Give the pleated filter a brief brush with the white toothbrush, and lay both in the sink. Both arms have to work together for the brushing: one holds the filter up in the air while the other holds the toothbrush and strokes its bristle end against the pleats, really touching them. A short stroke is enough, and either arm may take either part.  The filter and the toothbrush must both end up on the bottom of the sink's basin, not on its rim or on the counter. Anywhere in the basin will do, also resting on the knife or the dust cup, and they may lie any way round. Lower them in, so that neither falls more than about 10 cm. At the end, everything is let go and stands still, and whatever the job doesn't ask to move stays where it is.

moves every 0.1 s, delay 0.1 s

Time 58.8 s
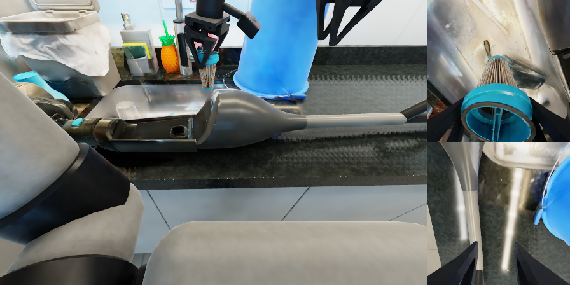C546 R557525343500600500491500600037e579479254 L494541356487599505465500406059e451486278

hold
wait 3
L500513505
L501525509
L500535512500499501490
L500538512
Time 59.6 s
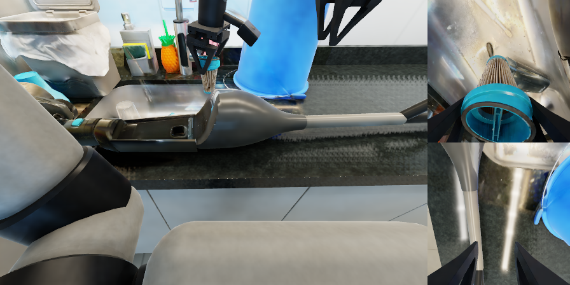C546 R557525343500600500491500600037e579479254 L495548360488599506466501406059e451489282

L500535512e498520519
L498536511e495523519
L499538510
L499538510
L499525506
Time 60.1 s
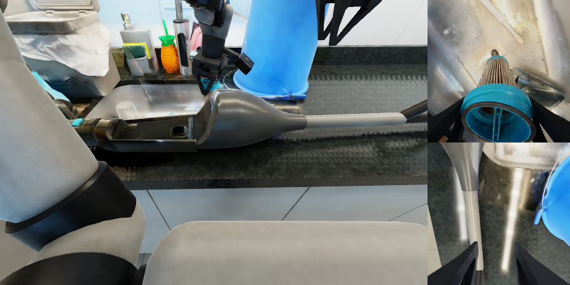C546 R557525343500600500491500600037e578479254 L496565364488599505466501406059e451498289

L498525505e493522512
L498530505e491528513
L499541502
L495529502
L497526502
